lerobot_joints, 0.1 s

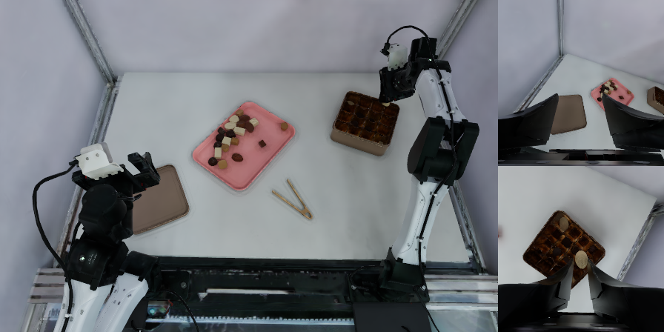R joints -10 132 122 -46 -15 -24, 556 -372 132, 58 17 -79, 32 -95 3, 24. L joints -15 17 36 -24 -27 -13, 213 324 296, 97 22 -7, 23 -95 21, 90. Camera -178 35 946, 51 2 -86, 2 -100 -1
{"right_j1.pos": -10.1, "right_j2.pos": 131.6, "right_j3.pos": 121.8, "right_j4.pos": -45.9, "right_j5.pos": -15.4, "right_j6.pos": -23.9, "right_grip.pos": 27, "left_j1.pos": -15.0, "left_j2.pos": 16.6, "left_j3.pos": 35.6, "left_j4.pos": -23.7, "left_j5.pos": -27.5, "left_j6.pos": -13.3, "left_grip.pos": 100}

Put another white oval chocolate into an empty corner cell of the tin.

{"right_j1.pos": -15.1, "right_j2.pos": 139.6, "right_j3.pos": 132.6, "right_j4.pos": -50.6, "right_j5.pos": -22.5, "right_j6.pos": -29.6, "right_grip.pos": 6, "left_j1.pos": -15.0, "left_j2.pos": 16.6, "left_j3.pos": 35.6, "left_j4.pos": -23.7, "left_j5.pos": -27.5, "left_j6.pos": -13.3, "left_grip.pos": 100}
